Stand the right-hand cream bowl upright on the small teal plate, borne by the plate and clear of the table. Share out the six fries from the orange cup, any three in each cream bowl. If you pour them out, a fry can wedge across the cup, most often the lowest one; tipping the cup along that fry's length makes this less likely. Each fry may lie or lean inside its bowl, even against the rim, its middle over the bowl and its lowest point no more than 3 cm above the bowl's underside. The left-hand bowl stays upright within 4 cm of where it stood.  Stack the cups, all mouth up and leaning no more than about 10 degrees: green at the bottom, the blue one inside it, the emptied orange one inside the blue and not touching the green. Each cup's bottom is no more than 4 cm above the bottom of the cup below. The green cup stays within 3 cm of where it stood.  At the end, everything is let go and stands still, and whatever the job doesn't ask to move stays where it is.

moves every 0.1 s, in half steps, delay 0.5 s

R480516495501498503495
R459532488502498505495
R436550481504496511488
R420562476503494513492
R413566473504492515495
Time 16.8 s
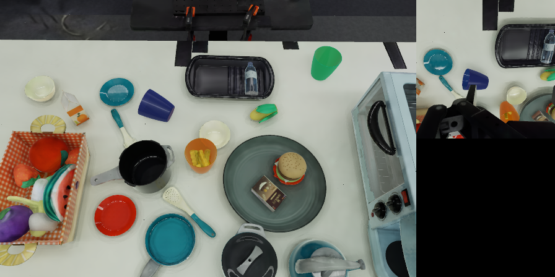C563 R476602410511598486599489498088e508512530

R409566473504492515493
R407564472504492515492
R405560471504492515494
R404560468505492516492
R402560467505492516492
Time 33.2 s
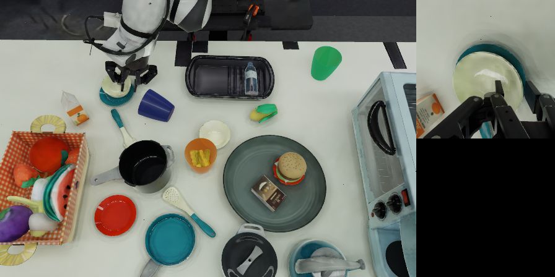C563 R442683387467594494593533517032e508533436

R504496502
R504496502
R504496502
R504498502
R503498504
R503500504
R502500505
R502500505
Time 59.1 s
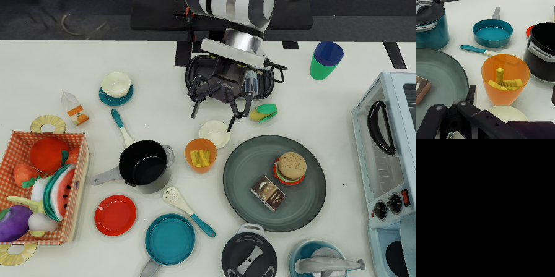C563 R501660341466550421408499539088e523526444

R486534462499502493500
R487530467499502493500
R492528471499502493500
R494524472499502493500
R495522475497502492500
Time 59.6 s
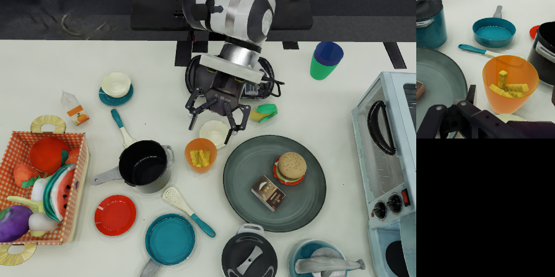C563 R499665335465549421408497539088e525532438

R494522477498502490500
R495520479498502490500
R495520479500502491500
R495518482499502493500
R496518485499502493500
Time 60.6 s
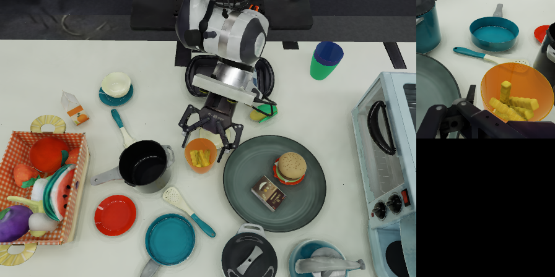C563 R495671326464549421408496539088e524539432

R501508498497502492500
R499506497499502493460
R499504497498500495460
R499502497499500497460
R502502501499500497460
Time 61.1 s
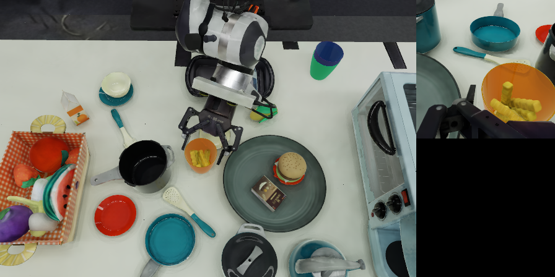C563 R495671325464549421408496539088e524540431

R504502502500500500460
R504502502500500500460
hold
hold
hold
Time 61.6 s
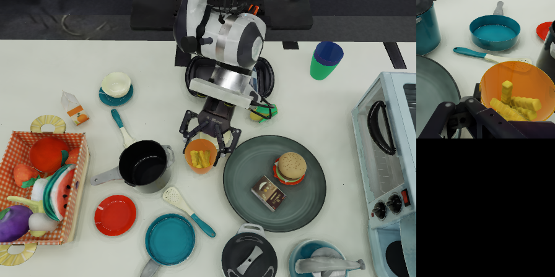C563 R494672325465550421408500540076e522540431

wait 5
R502478501
R500454500
R499414502
R493376505503502504490
R477376533507506508490
R459388565511510510490
R450414591513512513490
R447440607517514515490
R446456614517516515490
R446464614519514516490
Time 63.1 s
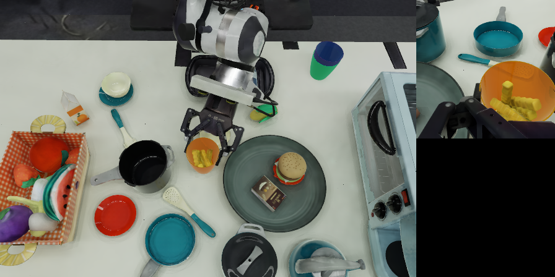C563 R495666323466551421408501540076e522537433

R457466590513512513490
R454466589513512513490
R449464589515512514490
R441466596518514518490
R449466580513510515490
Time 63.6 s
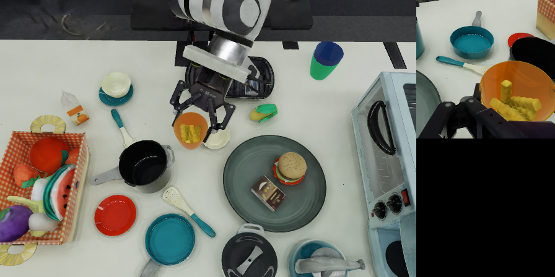C563 R488656336457554428412491546076e520527442

R448466582515510514490
R445468584517512515490
R436470593522514515490
R448470577518510513490
R447472581519510512490
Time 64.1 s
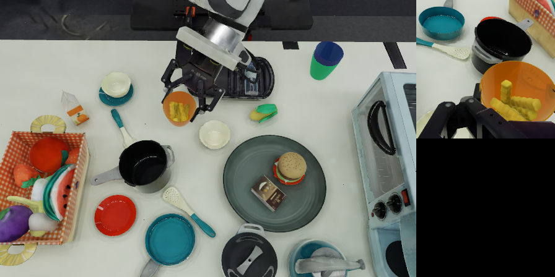C563 R480656350449559437416481551076e518522448

R443474583521510512490
R435476591525512512490
R444476577521510511490
R441478578523510507490
R438482581526510506490
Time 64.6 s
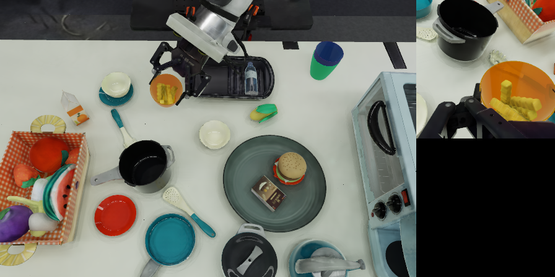C563 R471656362442562448421470553076e515518453

R430484588530510506490
R440484575525508504490
R440488575526508502490
R438492576528506498490
R430496582533508496490
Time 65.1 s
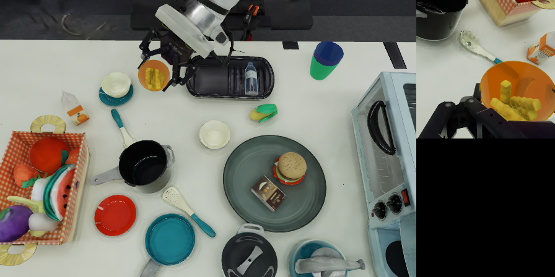C563 R463656374436566460425460553076e513516457

R444494568527506495490
R441500565529506492490
R438506563529504490490
R430514565535504488490
R444510550528502489490
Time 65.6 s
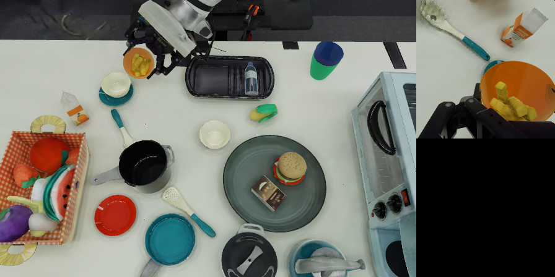C563 R451657386432569474430449550076e509515459

R444516537529496490490
R446520523531490491490
R447522516532488494490
R449524508535480497490
R454522502537476498490
